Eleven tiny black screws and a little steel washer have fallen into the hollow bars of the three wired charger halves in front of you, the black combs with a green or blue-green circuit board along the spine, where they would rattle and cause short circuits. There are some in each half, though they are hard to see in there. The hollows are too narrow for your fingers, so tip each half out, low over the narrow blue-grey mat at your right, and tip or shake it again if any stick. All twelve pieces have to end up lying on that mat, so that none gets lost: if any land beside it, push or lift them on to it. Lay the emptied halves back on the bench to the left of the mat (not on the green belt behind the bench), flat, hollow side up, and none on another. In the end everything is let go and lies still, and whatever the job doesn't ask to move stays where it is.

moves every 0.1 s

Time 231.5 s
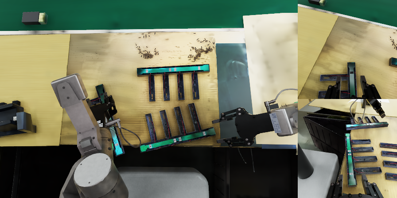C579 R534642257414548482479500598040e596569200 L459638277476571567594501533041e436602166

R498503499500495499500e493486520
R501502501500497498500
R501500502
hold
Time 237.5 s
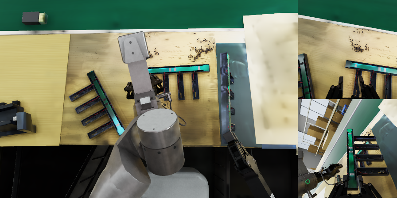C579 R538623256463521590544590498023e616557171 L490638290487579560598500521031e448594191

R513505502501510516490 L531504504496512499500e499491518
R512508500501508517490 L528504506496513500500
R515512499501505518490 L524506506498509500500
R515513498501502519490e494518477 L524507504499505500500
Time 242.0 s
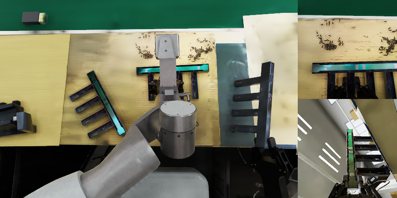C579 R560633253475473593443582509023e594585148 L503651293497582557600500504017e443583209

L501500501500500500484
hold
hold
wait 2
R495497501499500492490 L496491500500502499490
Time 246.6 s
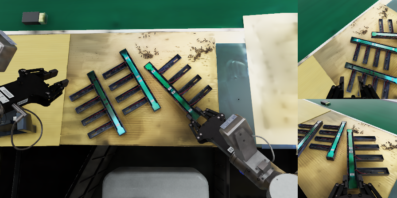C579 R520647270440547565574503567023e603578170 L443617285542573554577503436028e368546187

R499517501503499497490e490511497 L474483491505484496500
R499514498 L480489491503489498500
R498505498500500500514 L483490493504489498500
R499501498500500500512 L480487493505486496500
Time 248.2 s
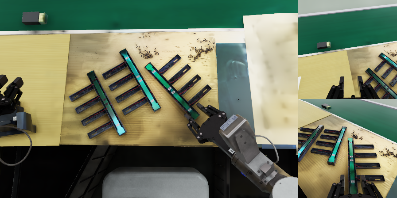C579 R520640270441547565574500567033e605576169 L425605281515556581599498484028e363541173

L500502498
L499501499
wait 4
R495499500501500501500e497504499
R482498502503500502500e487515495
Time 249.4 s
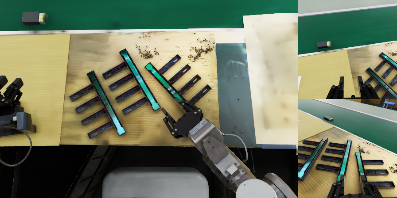C579 R504637274442536573577496563033e587591161 L424605281514557581599498484028e363541173

R474507502501511505500e439530467
R483512499498511504500e443521469
R490512497497509503500e453512474
R495510497498506502500e470506484
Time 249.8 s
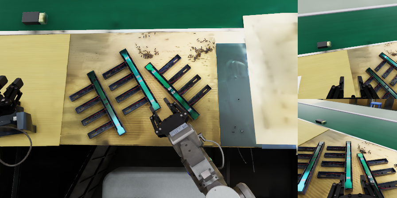C579 R498641274451534580585499552033e567599151 L424605281514557581599498484028e363541173

R497505498499503501500e487502493
R499502499
hold
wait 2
R497506502500500500506
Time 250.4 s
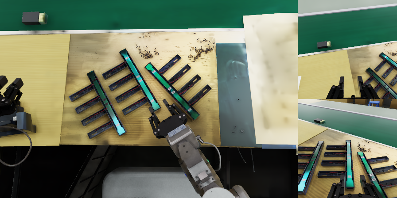C579 R498642274452534581586500551034e564600150 L424605281514557581599498484028e363541173

R495511504500500500506
R496509504
R497506504
R497506504
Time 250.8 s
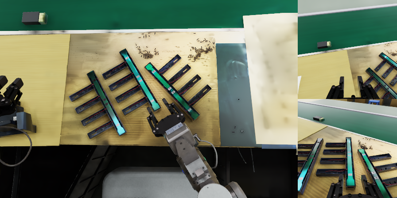C579 R497646275452535581586500551039e562600152 L424605281514557581599498484028e363541173

R496506504
R497505504
R497505504500500500494
R497505504500500500494
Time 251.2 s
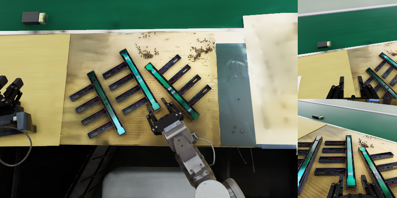C579 R496649276452535581586500551036e561600154 L424605281514557581599498484028e363541173

R497504503
R498502502500500500466
R498500502500500500466
R499499501501500500478
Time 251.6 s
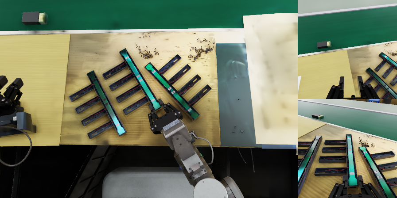C579 R496650277453535581586500551023e560601154 L424605281514557581599498484028e363541173

R499499501501500500478
R499499501500499500478
hold
hold
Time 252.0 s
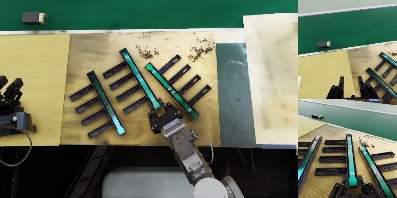C579 R495650277453535581586500551023e560601155 L424605281514557581599498484028e363541173

hold
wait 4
R500489500502500498490
R501477499504501495490
R506472498507502489490
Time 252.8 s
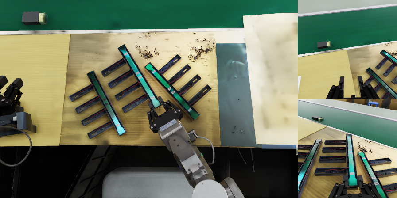C579 R496644277455534582586492550023e562600153 L424605281514557581599498484028e363541173

R510473495509501485490
R516477494510502484490
R521481493510503484490
R526486491509503484490
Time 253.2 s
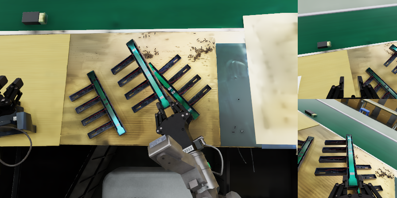C579 R503635275466532588582465545023e567598149 L424605281514557581599498484028e363541173

R530487490509504484490
R533489489509504485490
R533490489508504485490
R524495492504503490490
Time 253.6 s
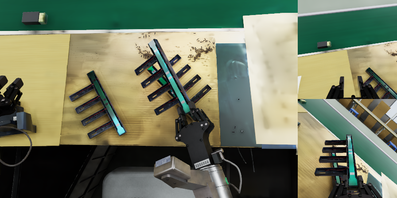C579 R515630271477529593574444536023e575595144 L424605281514557581599498484028e363541173

R524494492505504490490
R532491492507505486490
R522496493504503490490
R522495493505503489490
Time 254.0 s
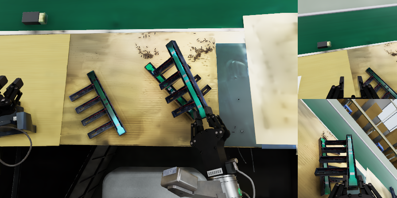C579 R525627269486525596566430528023e579592141 L424605281514557581599498484028e363541173

R530491492507505485490
R534493490507505483490
R534493490507505483490
R533494490506505482490
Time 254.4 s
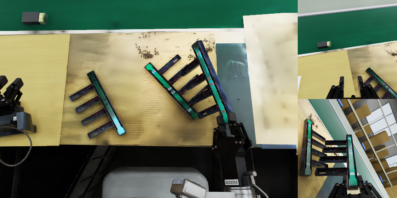C579 R538624265498518598548414516023e584589138 L424605281514557581599498484028e363541173

R532494491505505482490
R530494492505505482490
R529495492506505482490
R524500493505504482490
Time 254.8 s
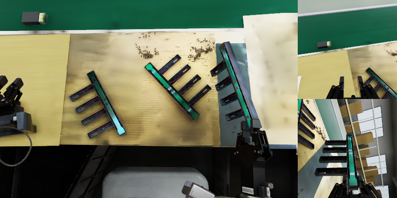C579 R549621262508510599524403507023e588586137 L424605281514557581599498484028e363541173

R520505493504503482490
R511508494504502481490
R506511494504502481490
R499512496505501482490
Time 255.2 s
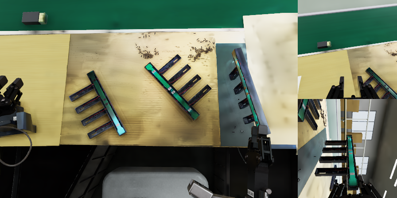C579 R554625259513502599496400502023e588586138 L424605281514557581599498484028e363541173

R494513497505501482490
R488511497504500481490
R485507497504499482490
R491504499502500490490
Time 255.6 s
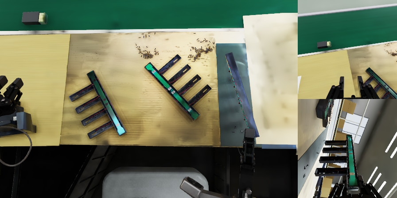C579 R550629258512493599471404497023e585590141 L424605281514557581599498484028e363541173

R493504499502500491490
R491503499503500488490e488507499
R491505498503500489490e486507497
R497503498501501495490
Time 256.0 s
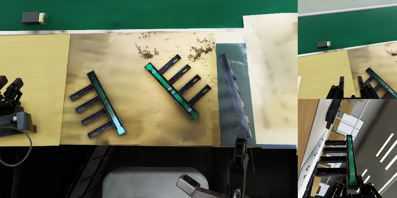C579 R547630258510489599458410494023e581592142 L424605281514557581599498484028e363541173

R497504498501500495490
R495502499502499492490
R494504499502500491490e485505494
R494504499502500492490e482506491
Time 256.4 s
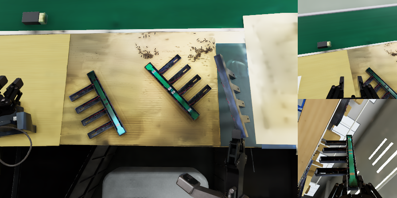C579 R544630258507485599448415491023e579593142 L424605281514557581599498484028e363541173

R498506497501501495490
R500504498
hold
hold
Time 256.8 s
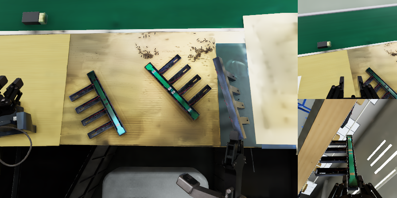C579 R544632257508485599445417491023e577593141 L424605281514557581599498484028e363541173

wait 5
R505496501498501508490
R511493502496501516490
R513491502496500519490
R514493502496500518490e504493485
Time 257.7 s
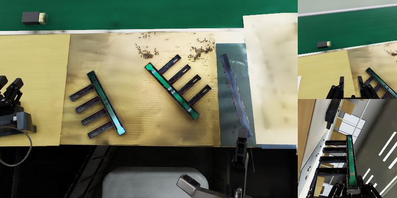C579 R548630258511491599465407496023e578592138 L424605281514557581599498484028e363541173

R514492502496501518490e504493486
R516492502496501519490
R511489502496500519490
R510487502496500518490
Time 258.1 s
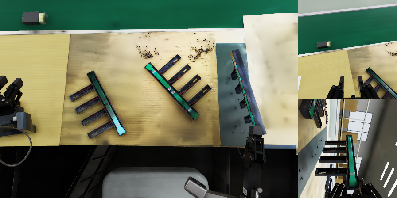C579 R553626259514500599492400501023e580589133 L424605281514557581599498484028e363541173

R502487502496499519490
R498488503496498519490
R490491504495497519490
R485494504495496518490
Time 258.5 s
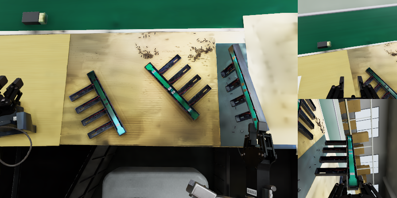C579 R551622261510508599520402506023e581587131 L424605281514557581599498484028e363541173

R477499505495496518490
R473503506495496518490
R469504508495495518490
R468505509494494518490
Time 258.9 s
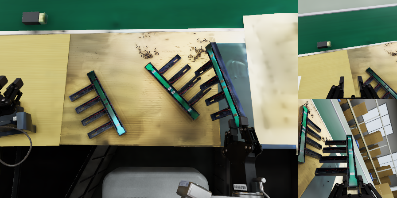C579 R541624264500517599544412515023e578589132 L424605281514557581599498484028e363541173

R466506509494494518490
R465505509494495518490
R465507509493495518490
R464508510493495518490
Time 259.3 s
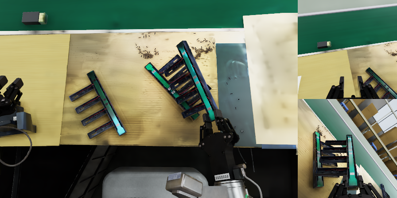C579 R527627268488524596565428526023e573593135 L424605281514557581599498484028e363541173

R478504507496497510490
R478505506496496509490
R469509507493495514490
R476505506495497510490
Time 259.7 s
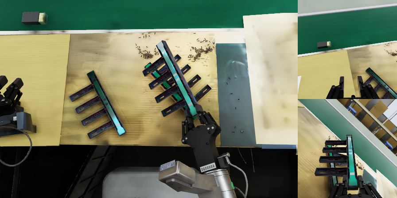C579 R518630271479528594574442534023e569596139 L424605281514557581599498484028e363541173

R476504507495497510490
R469509508493495514490
R475506507495496510490
R476507506494497511490
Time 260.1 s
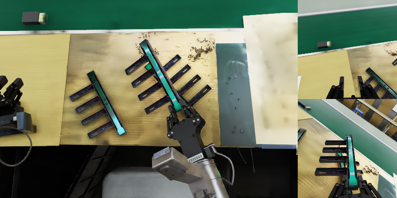C579 R508634274470532590580458542023e564598143 L424605281514557581599498484028e363541173

R471511506492496515490
R472514508491496517490
R478516508490497517490
R484521506490498516490
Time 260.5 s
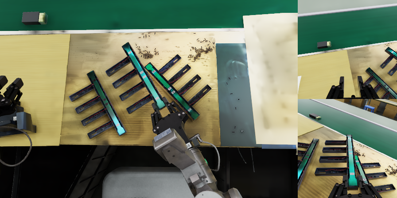C579 R498640276458534584585484550023e558600148 L424605281514557581599498484028e363541173

R488525504491498515490e496503516
R494525503494499510490e501502515
R498522502497499505490
R498513500498499502514
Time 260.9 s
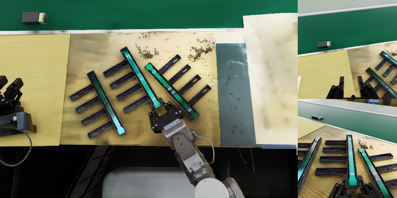C579 R496649277453534581586499551023e557601153 L424605281514557581599498484028e363541173

R499504499499499500512
R498499500500499500510
hold
hold
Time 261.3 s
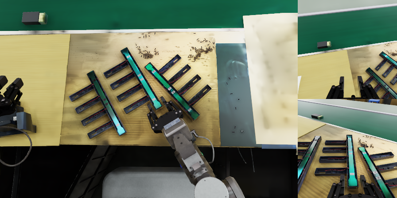C579 R496650277452535581586500551033e557601153 L424605281514557581599498484028e363541173

hold
hold
R496486497500500500506
R494472494500500500506
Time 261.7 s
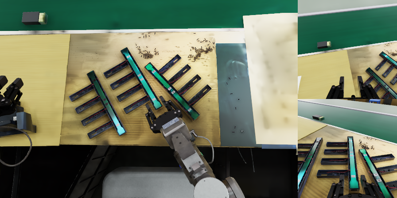C579 R495646277452535580586500551037e557601152 L424605281514557581599498484028e363541173

R486472485
R481480478e504497486
R477486476e503498487
R476493475
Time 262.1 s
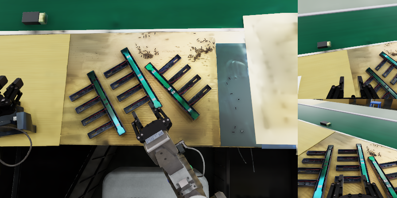C579 R487638270452534581586499551039e557600147 L424605281514557581599498484028e363541173

R477500476
R478503477
R484501483
R488504486500501501500e503500499
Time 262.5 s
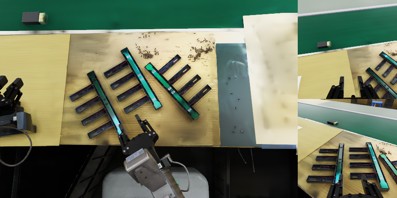C579 R479638262452534581586500551039e555599143 L424605281514557581599498484028e363541173

R490505489e504500502
R491508490
R494505494
R495504495
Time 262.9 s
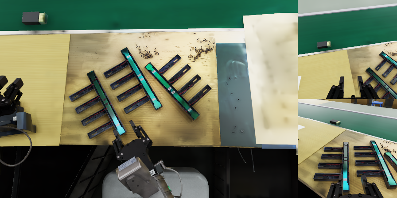C579 R476640259452534581586500551039e556599144 L424605281514557581599498484028e363541173

R495503495
R495504494e505501504
R495504494e506501505
R496504495
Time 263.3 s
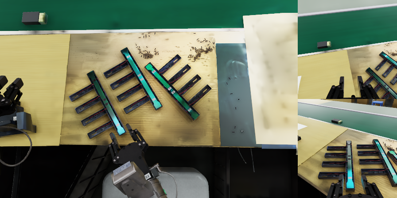C579 R473641257452534581586500551039e556600144 L424605281514557581599498484028e363541173

R498502498
hold
hold
hold
hold
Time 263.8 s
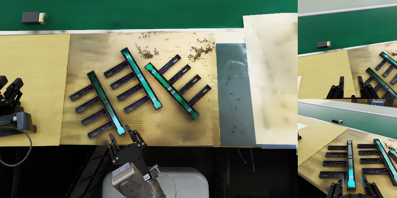C579 R473642257452534581586500551039e556600145 L424605281514557581599498484028e363541173

hold
hold
R499506502
R498512504500501500500
R498510504
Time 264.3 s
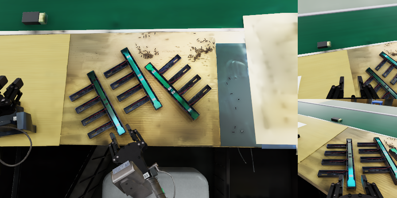C579 R473645258453534581586500550039e555600146 L424605281514557581599498484028e363541173

R498507504
R498506504e503502511
R498507503e504502512
R499506503
